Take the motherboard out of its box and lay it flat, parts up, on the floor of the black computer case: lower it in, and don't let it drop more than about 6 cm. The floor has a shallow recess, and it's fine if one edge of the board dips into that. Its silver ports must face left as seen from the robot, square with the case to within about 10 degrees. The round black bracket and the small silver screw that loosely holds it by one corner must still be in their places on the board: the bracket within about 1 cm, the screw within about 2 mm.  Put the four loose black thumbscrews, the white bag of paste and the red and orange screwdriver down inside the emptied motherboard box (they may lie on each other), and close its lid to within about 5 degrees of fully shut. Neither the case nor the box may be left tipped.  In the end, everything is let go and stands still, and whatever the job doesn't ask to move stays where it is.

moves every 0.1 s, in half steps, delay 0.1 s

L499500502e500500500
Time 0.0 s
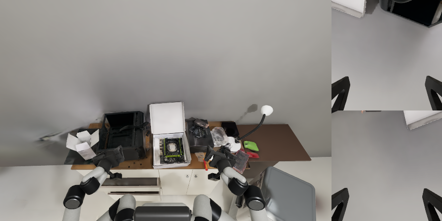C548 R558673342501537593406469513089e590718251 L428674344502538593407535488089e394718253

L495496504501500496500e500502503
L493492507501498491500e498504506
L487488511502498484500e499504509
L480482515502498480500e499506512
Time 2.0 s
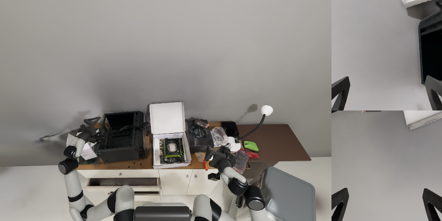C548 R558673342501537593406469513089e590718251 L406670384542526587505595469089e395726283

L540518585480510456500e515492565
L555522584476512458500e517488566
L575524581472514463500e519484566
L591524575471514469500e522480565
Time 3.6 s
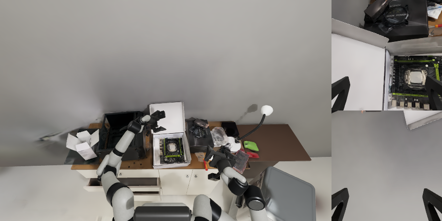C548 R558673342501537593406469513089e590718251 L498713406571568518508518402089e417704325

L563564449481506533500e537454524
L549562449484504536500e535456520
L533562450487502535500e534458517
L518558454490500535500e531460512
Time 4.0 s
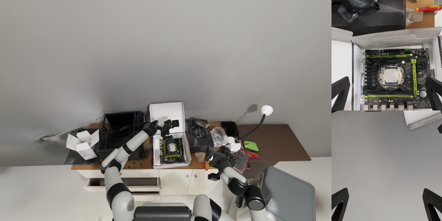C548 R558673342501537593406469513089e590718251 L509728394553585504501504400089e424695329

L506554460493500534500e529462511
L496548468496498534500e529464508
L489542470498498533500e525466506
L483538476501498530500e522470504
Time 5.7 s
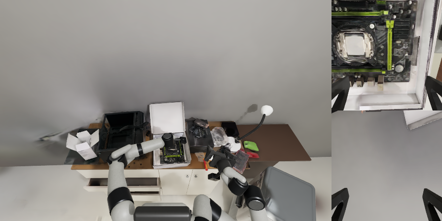C548 R558673342501537593406469513089e590718251 L503747380510600500504500400089e434683332

L497518498500500500460
L495534497500500500460
L493568493500502500460
L493598490500502500470
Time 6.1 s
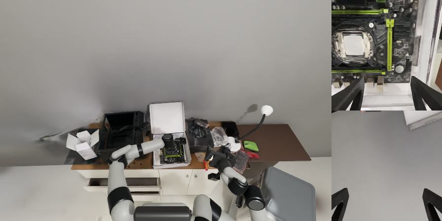C548 R558673342501537593406469513089e590718251 L502752380509600501504500400039e433687332

L494604491500500500486
L499592494
L507562497
L508540499
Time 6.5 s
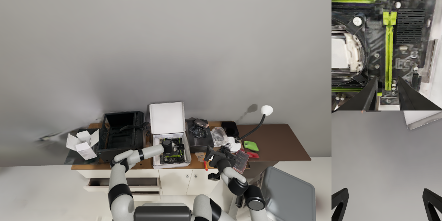C548 R558673342501537593406469513089e590718251 L500769379508600500505500400024e433696331

L506522502
L503514502
L504512501
L504510501
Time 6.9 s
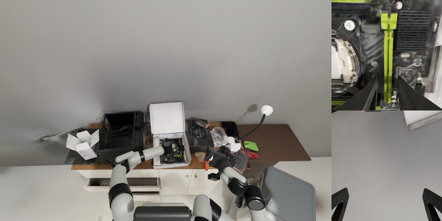C548 R558673342501537593406469513089e590718251 L500773379508600500505500400024e434699331

L504508501501502498477
L503506502501502498477
L502504501501502498490
L502504501501502498492
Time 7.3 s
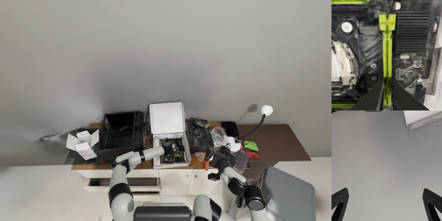C548 R558673342501537593406469513089e590718251 L501773379508600500504499400009e434699331

L502504501501502498492
L500504500501500498492
L500504500
L502504501
L502504501
L503504500
L501504498
hold
L502504501
L502504501
L503504500
L497492500
L493478503501498498492
L488444503500496500492
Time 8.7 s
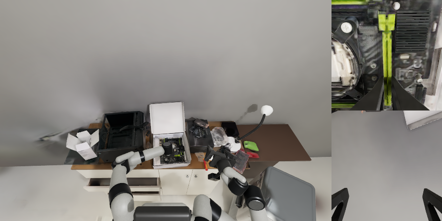C548 R558673342501537593406469513089e590718251 L501773379509600500504500400009e433698331

L487416505500494500492
L493376517506496499492
L500354520508498499492
L498346513
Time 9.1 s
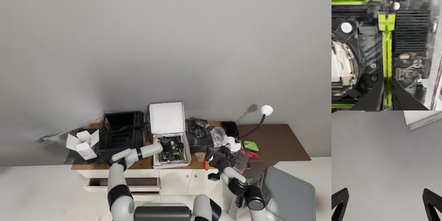C548 R558673342501537593406469513089e590718251 L499759378509600498506497400009e431690331

L495348511
L476366513
L460382511
L434412509
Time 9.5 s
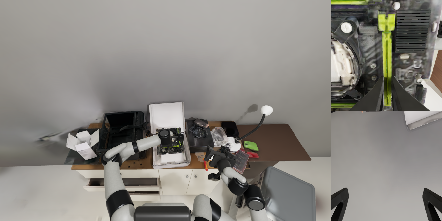C548 R558673342501537593406469513089e590718251 L496733378508600498506498400009e428673328

L417428509
L390452510e431452438
L373468510e425460429
L361478511504496501492
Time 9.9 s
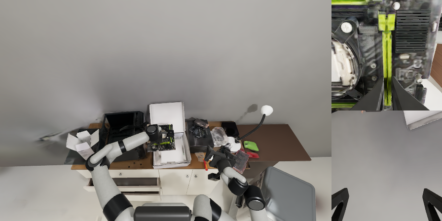C548 R558673342501537593406469513089e590718251 L479724378509600497505497400009e417664319

L360484513504496501492
L362488507
L364490504
L363488505
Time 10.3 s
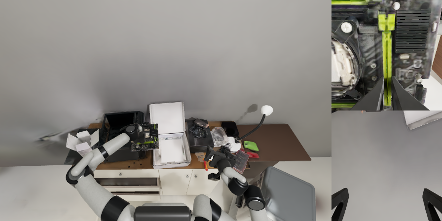C548 R558673342501537593406469513089e590718251 L452724380509600498506498400009e405661305

L361486509504496501492
L358486509504494501492
L360486506504494501492
L373486505
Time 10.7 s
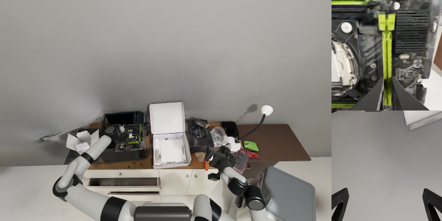C548 R558673342501537593406469513089e590718251 L422724381509600499507498400009e397660294

L383484505
L418484505
L448486504
L480484503e505490496
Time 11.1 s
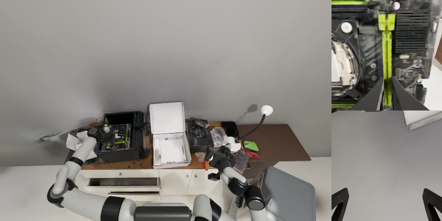C548 R558673342501537593406469513089e590718251 L405724381509600499509499400009e395661291

L497482505e507488497
L499476509
L508472513507502500492
L508476513506502499492
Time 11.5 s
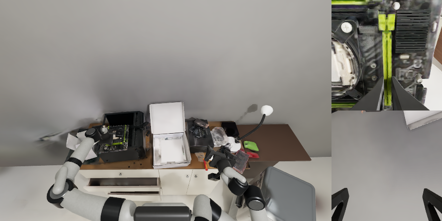C548 R558673342501537593406469513089e590718251 L402725380508600498509497400009e395660290

L506478512
L504482508
L500490503
L499496502
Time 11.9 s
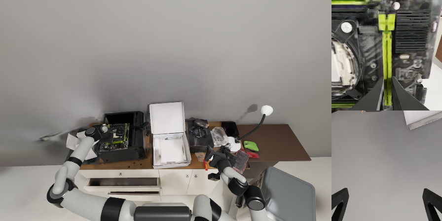C548 R558673342501537593406469513089e590718251 L403723381509600500508499400009e396659290

hold
hold
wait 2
L499508502491500499492
L500514503481500499492
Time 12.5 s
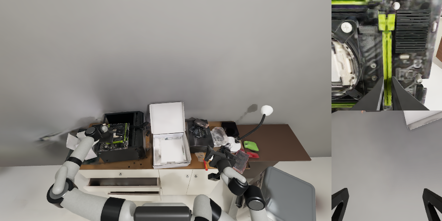C548 R558673342501537593406469513089e590718251 L403722381509600500508499400009e396660292

L504532505468500497492
L507546507461502496492
L505550523468502497492
L506546536477502498492e567512585
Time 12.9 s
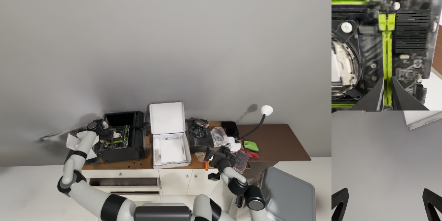C548 R558673342501537593406469513089e590718251 L402728385512597478509477403009e401665304

L506538543490502500492
L512524548
L516540533506506499492
L505574506503502502492
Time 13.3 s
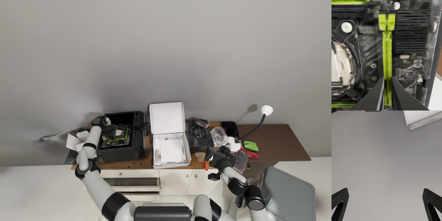C548 R558673342501537593406469513089e590718251 L402732393512597477508476403009e409668314

L498598496506500502492e497522500
L493604490509498501492e492522497
L491596499518498503492
L497588505523500502492
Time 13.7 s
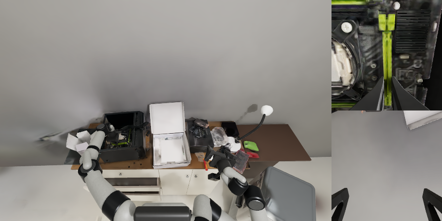C548 R558673342501537593406469513089e590718251 L403752394510599486507485401009e408673315

L496590502522500504492
L491596496519498504492
L491580491510496503492
L491562489
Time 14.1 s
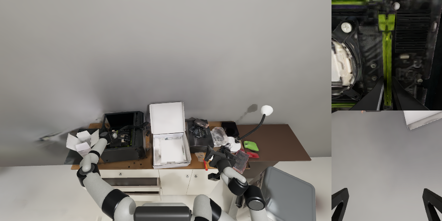C548 R558673342501537593406469513089e590718251 L403767396510600500507499400009e406678314

L493540493
L495530497
L502516501
L503510500
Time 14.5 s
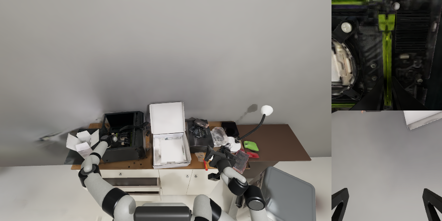C548 R558673342501537593406469513089e590718251 L402773395509600501509500400009e406681314

L501510496
L501510496
L500508497
L500510497
L501508496
L501508496
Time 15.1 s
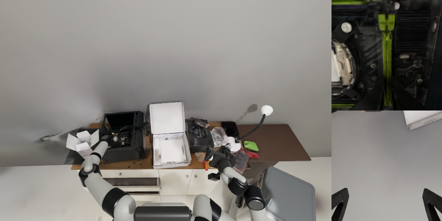C548 R558673342501537593406469513089e590718251 L402773395509600501509500400009e406681314

L501506496
L499506494
L501504496
L500504497
hold
L501502498500502500515
L501500498500502500515
L500500500500500500513
hold
